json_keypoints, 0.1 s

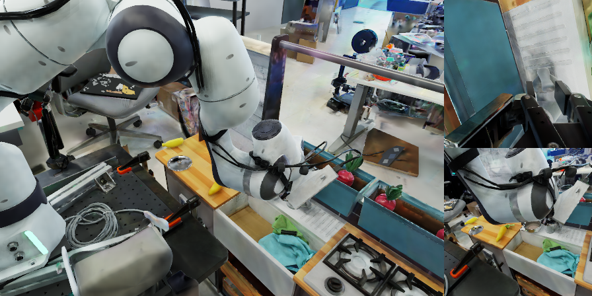R 669 -248 99, 52 -9 -85, -82 23 -52, 25. Camera 67 -587 743, 51 63 -59, 78 -63 0
{"arm": {"points": [607.2, -237.0, 201.0, 687.9, -253.1, 110.8, 650.6, -242.7, 87.0]}}

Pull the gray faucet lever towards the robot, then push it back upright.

{"arm": {"points": [615.3, -238.8, 204.6, 696.3, -254.5, 114.6, 658.7, -244.2, 90.6]}}
